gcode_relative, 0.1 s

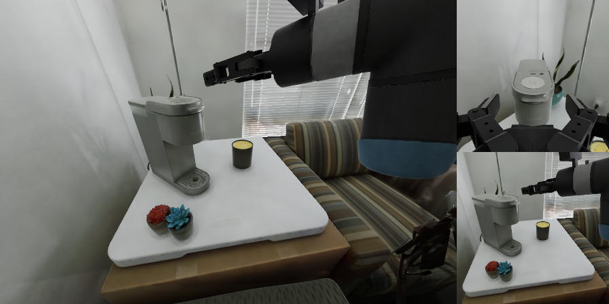R 629 209 361, 95 21 -22, 21 -98 0, 85. Camera 386 412 378, 65 -56 -50, -66 -75 -2

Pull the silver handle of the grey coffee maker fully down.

G91 G1 X0.0 Y0.0 Z0.0 A0.0 B0.0 C0.0 S84.8
